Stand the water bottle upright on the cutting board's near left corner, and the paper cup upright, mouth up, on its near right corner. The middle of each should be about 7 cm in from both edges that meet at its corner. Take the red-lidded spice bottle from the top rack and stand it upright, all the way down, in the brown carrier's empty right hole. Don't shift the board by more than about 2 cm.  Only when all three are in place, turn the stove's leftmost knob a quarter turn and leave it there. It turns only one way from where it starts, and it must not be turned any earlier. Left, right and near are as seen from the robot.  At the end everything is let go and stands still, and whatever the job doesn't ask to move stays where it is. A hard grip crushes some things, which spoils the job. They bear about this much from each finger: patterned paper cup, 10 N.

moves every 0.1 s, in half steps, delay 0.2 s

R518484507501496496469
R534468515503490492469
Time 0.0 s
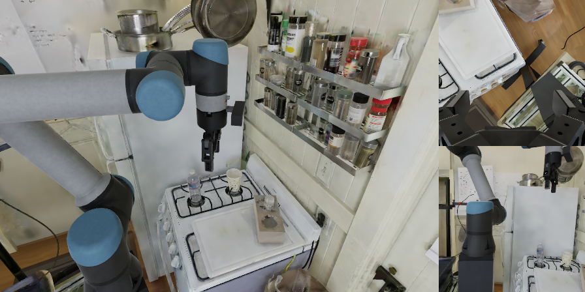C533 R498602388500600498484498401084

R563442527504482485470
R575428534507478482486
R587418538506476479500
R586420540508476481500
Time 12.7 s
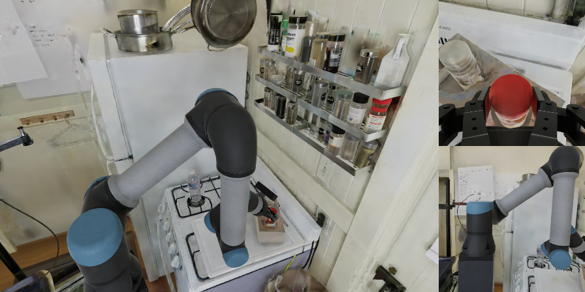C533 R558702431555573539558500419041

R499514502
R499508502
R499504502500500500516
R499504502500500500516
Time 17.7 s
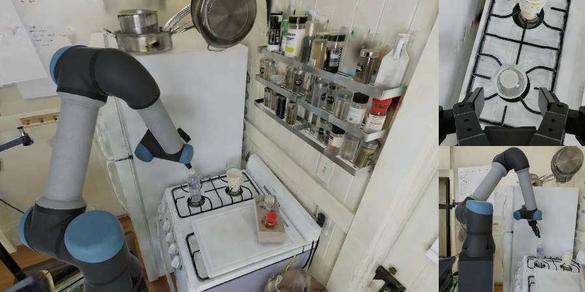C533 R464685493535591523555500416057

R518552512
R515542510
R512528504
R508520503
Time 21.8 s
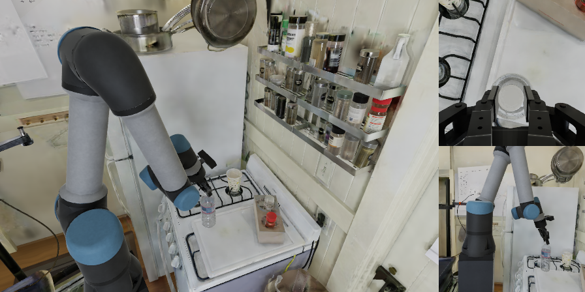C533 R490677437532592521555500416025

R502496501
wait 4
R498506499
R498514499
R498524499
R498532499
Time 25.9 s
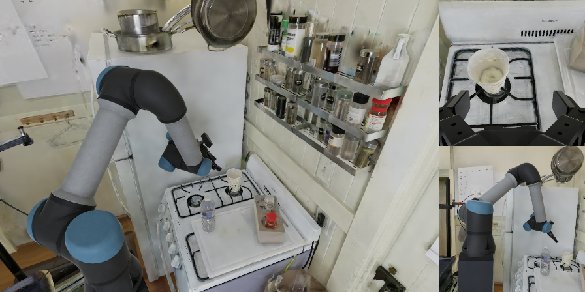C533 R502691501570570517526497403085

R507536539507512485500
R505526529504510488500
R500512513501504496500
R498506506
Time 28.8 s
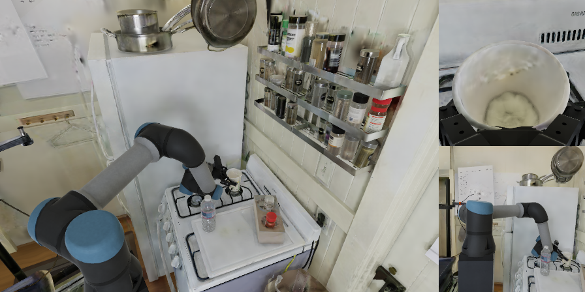C533 R525727516585551513516500401080

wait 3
R503492500
R504486501
R504458501
R504434501
R503424500
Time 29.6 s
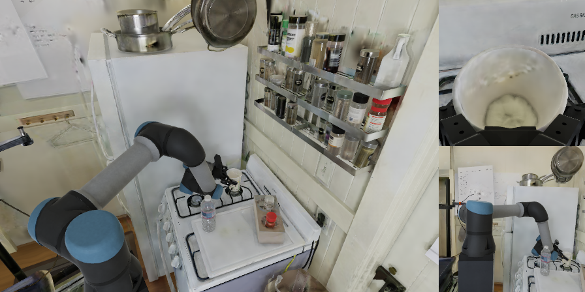C533 R525725516585551513515500401080

R502432501
R500454500
R500466500
R500484500
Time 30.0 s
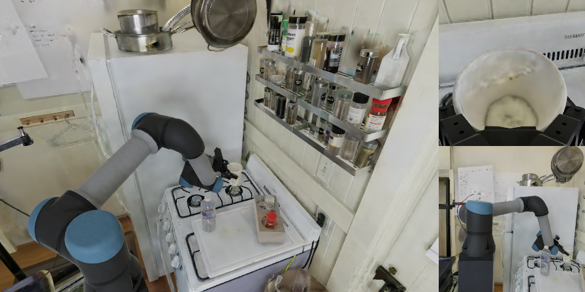C533 R526713516585551513515500401080

R500490503
R500496503
R502496501
R500496500
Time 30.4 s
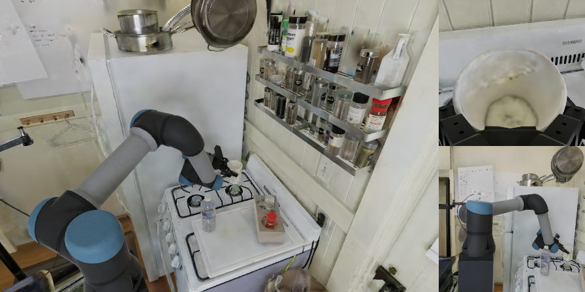C533 R526711516585551513515500401080

R500496500
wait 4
R500472500
R500446500
R500404497
R499384494
R496372473500502500500
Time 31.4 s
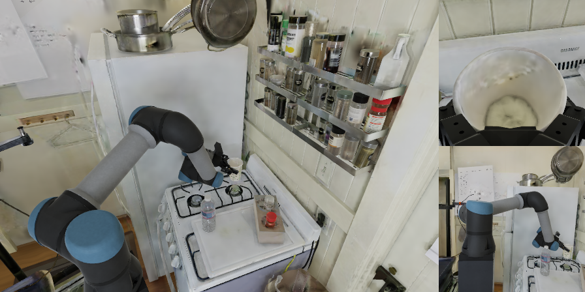C533 R526703516585551513515500401080

R494378457500506500500
R487400423500510500500
R485418404500512500500
R481450380502514501500
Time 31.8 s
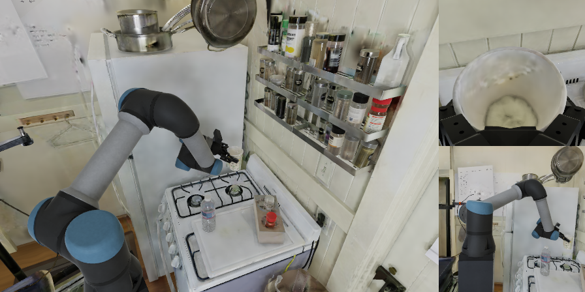C533 R524681509586551511513500401080

R482468375502514501500
R479490369502516501500
R479496369502516501500
R479500369502516501500
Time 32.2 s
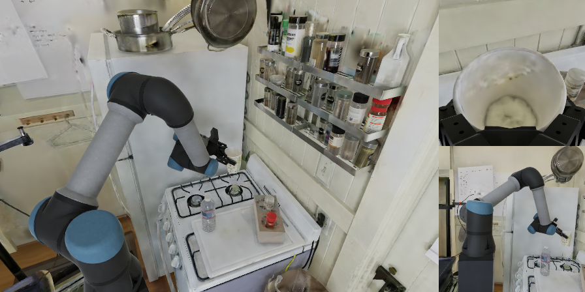C533 R520674487586551504504500400080

R479498369502516501500
R479498369500516503500
R479498369500516503500
R479500369502516501500
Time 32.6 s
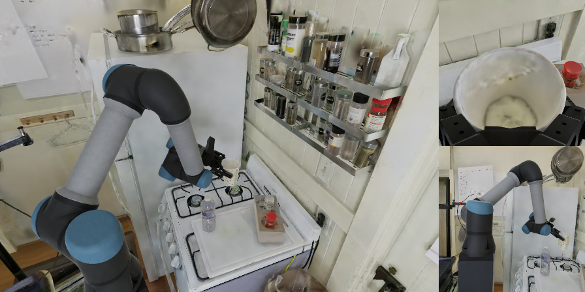C533 R516674460585553494493501400080

R479500369500516500500
R478500367502516501500
R479498369502516501500
R478500367502516501500
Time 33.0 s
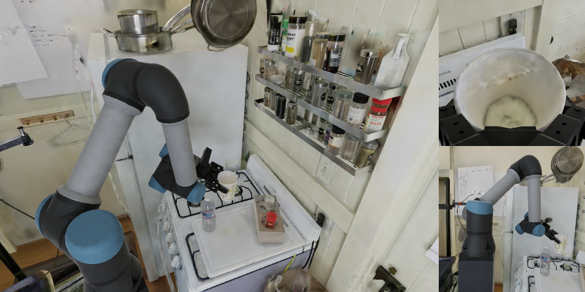C533 R512674439584553487485501401080

R479502369500516500500
R478524373502514501500
R479544381502514501500
R484584408500510503500
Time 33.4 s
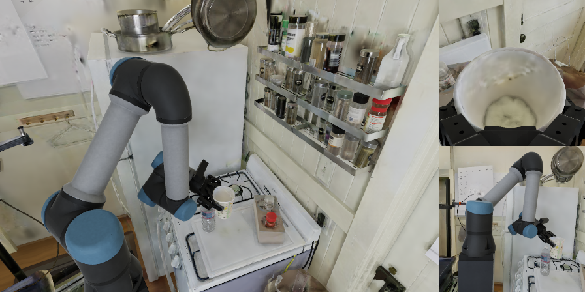C533 R508675412582554479474502403080

R488606432499508502500
R493630461
R495632478
R497626490
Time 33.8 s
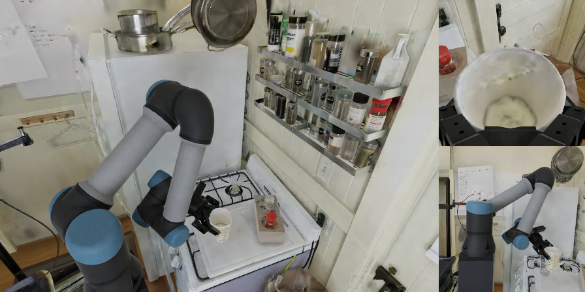C533 R506694401580554476470502405080

R497616490
R498584493
R498558496
R500530500
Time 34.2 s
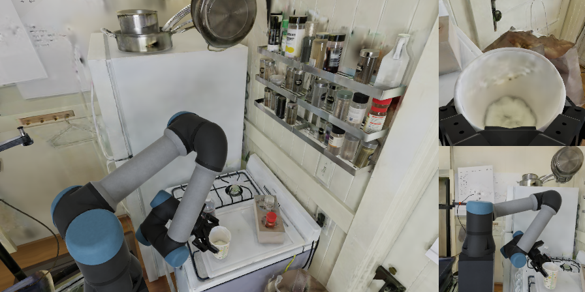C533 R505713400580554476470502405080

R500522500
R500512500500500500505
R498508499500500500505
R498504499500500500505
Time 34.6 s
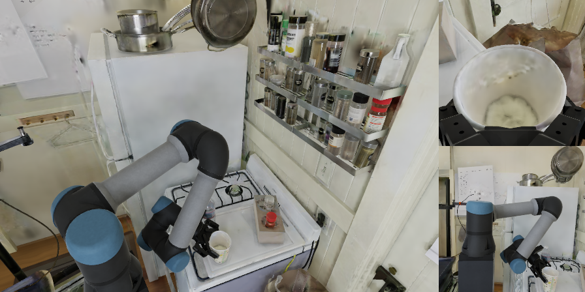C533 R505716400580554476470502405082

R498504499
hold
hold
hold
hold
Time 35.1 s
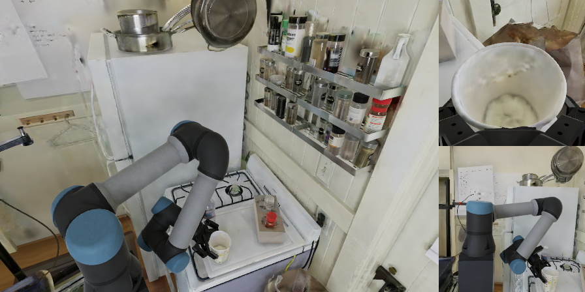C533 R505716400580554476470502405085

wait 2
R485500503
R470500509
R441498517
R424496524
R400496533
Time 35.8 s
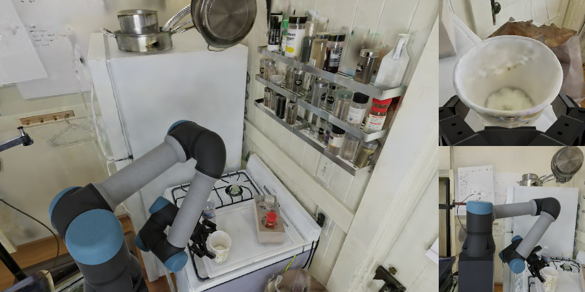C533 R498716402580555476470502405085

R388496538500498500500
R380500548500494500500
R385502554500492500500
R391508567500488500500
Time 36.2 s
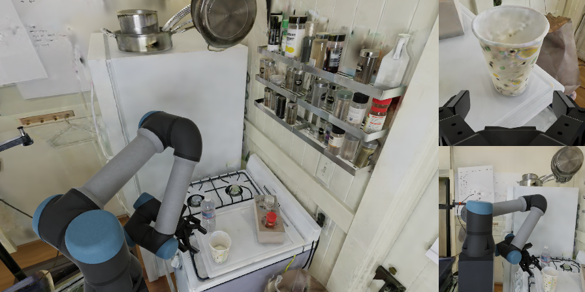C533 R478717409581555477472501404085

R394512572501486498500
R401518582501480498500
R406522586501478498500
R412524591498474499500
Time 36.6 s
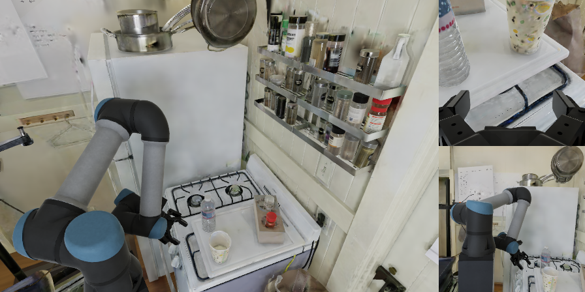C533 R461719420582554484480501402085

R415526594498472499500
R416526596500472500500
R416528596500472500500
R415530594500474500500
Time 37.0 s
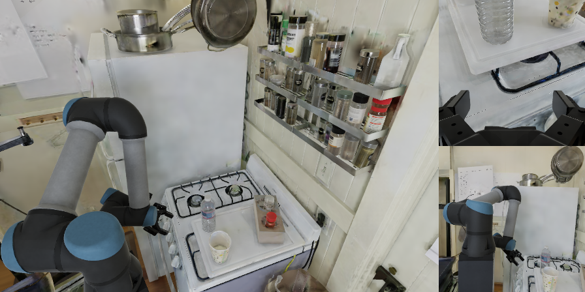C533 R445724437584554498497501400085

R417532592500472497500
R417536592499474494500
R418542591499474492500
R422548589500478490500
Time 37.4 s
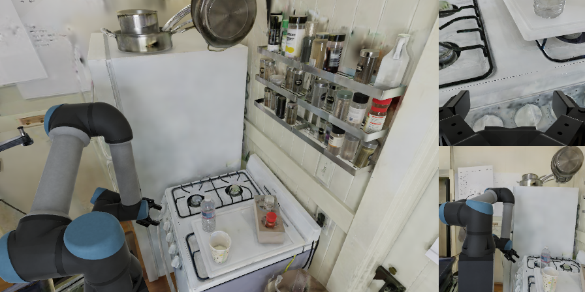C533 R430730455584553513514501401085

R425554588502478488500
R429560586502480484500
R430566585505482481500
R443560572505486481500
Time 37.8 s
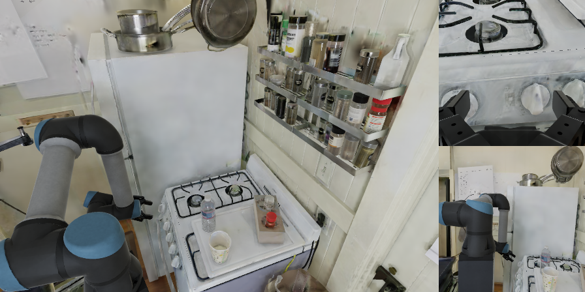C533 R414741473585545526529501404085

R453554559504488482500
R470538538503492487500
R479528527502496491500
R491512511
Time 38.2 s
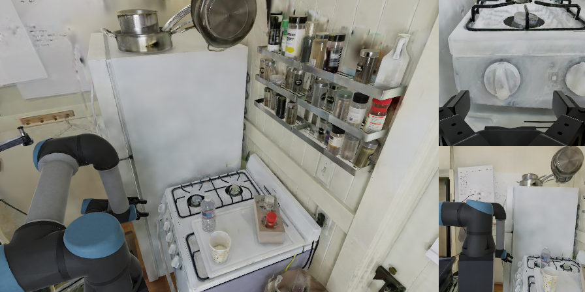C533 R407750483587536533535500406085

R496506505
hold
hold
hold
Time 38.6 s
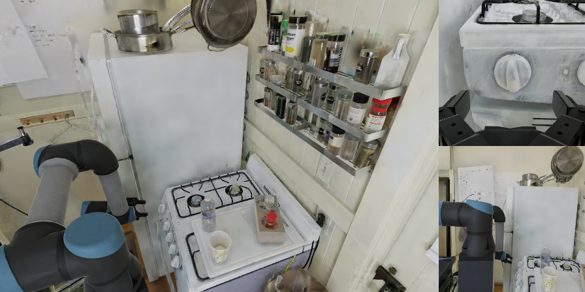C533 R405751484588534534536500407085

hold
R510502503496498499460
R521506509494498498460
R537512514487496497460
R548516517485496496460
R550518517484496498475
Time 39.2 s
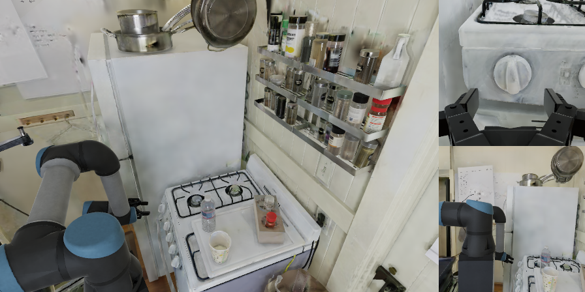C533 R408752485588535533537497407052

R548516517488496498485
R536512513494498501500
R527510511
R515506507
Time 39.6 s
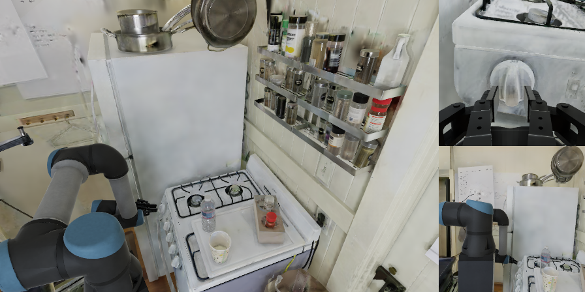C533 R417755489587536533539489409027

R512504504
R506502502
R504502501
hold
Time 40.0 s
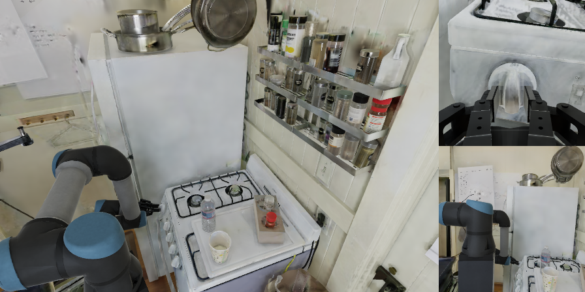C533 R419755489587536533539489409027

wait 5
R500500500481492492500
R500500500461484484500
R500500500432472474500
R500500500417466467500
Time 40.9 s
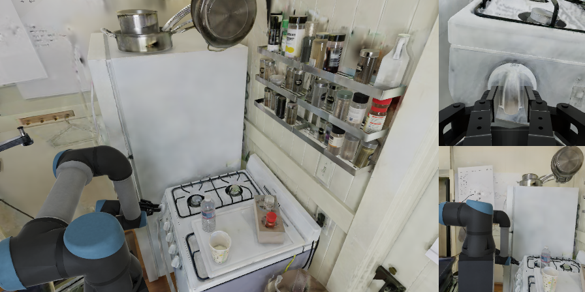C533 R419756489587536533542478412027

R500500500406462464500
R500500500405462465500
R500500500405462465500
R499498502403460464500
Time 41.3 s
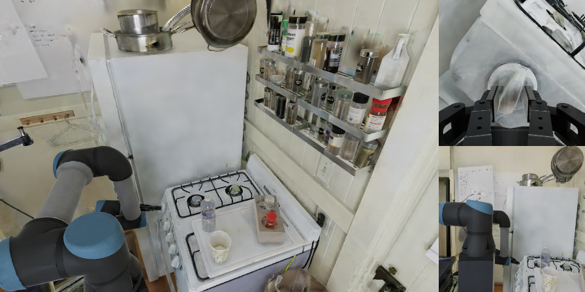C533 R419756489587536533548423457027

R499496502405460462500
R499498502405460465500
R499498502418466468500
R499498502430472475500
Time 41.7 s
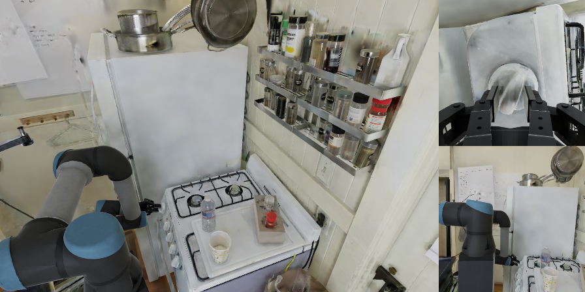C533 R419756489587536533531407520027

R500498500454480481500
R499498502467486489500
R499500502487494494500
R497500500494498498500
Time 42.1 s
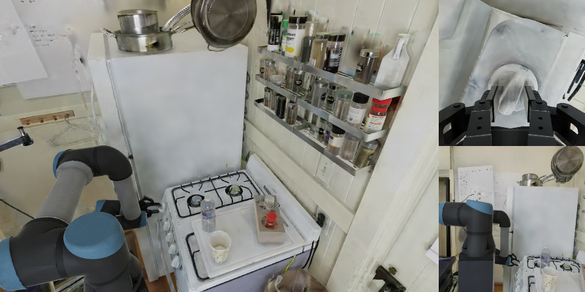C533 R419756489587536533516415550027

hold
hold
hold
hold
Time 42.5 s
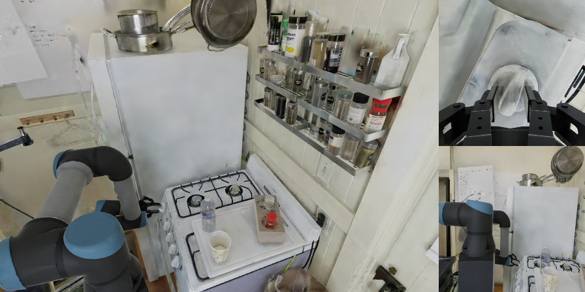C533 R419756489587536533516415551027

R491494495500500500540
R482492493500500500540
R466486488500500500540
R457480486500500500540
R445474482500500500531
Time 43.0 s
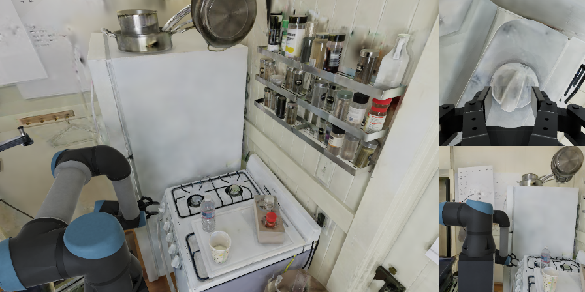C533 R415755487587536533516416551060

R441472481500500500519
R451476484502500501506
R465482490
R484490498
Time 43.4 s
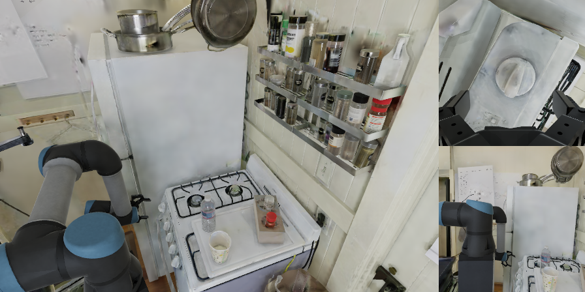C533 R407751484587536532516416552085

R492494501
R499494502
R499494502
R499494502
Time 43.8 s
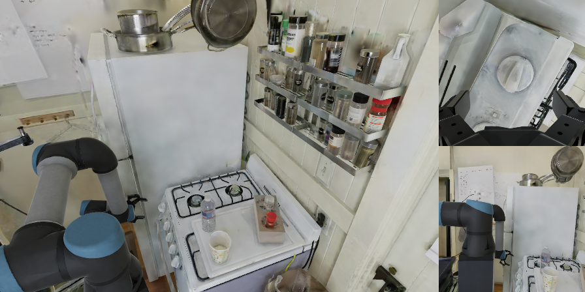C533 R405751483587536532516416551085

R498498503
hold
hold
hold
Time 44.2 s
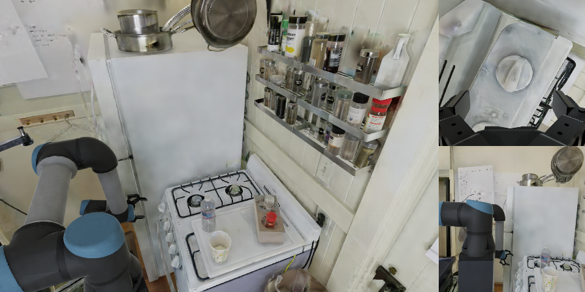C533 R405750484587536533516416551085

hold
hold
hold
hold
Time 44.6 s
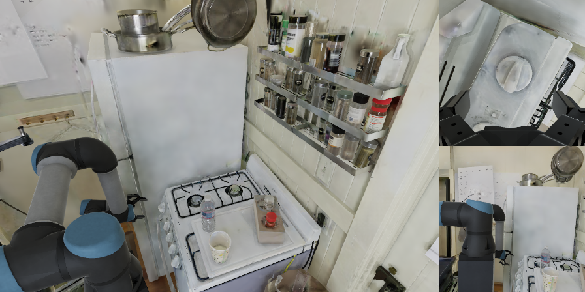C533 R405750484587536533516416551085

hold
hold
hold
hold
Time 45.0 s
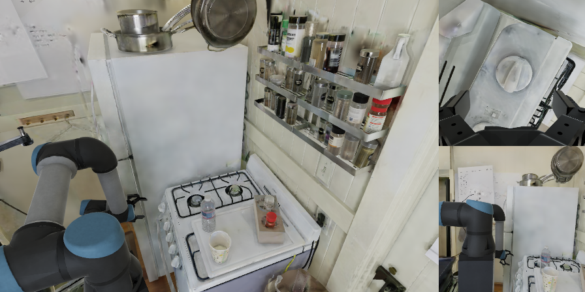C533 R405750484587536533516416551085

hold
hold
hold
hold
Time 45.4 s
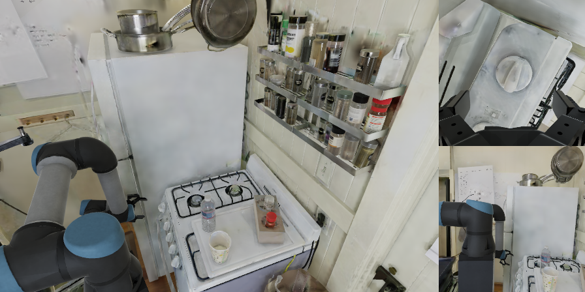C533 R405750484587536533516416551085

done
